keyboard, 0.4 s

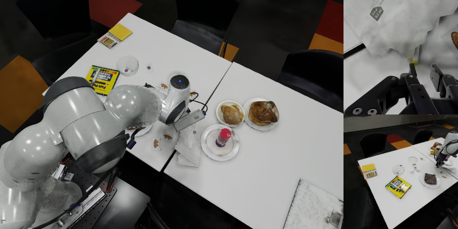R 30 1032 482, -2 100 -1, -88 -2 -47, 28. Camera 1072, 1 89 45, 100 -1 0

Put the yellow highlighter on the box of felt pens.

> f11
